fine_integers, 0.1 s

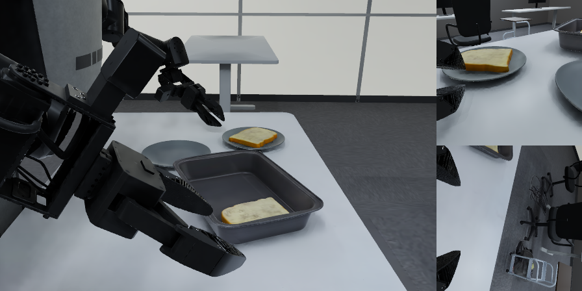R 368 -437 219, 74 32 -59, 38 -92 -3, 92. L 330 522 44, 71 -50 -50, -41 29 -87, 21. Camera 367 -825 478, -3 93 -36, 100 3 0
36792,-43679,21912,-25904,-4916,-13014,9240,33030,52250,4415,-10926,21137,-12193,2064

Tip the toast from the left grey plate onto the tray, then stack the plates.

36792,-43679,21912,-25904,-4916,-13014,9240,34172,51292,2705,-10934,21105,-12236,2096
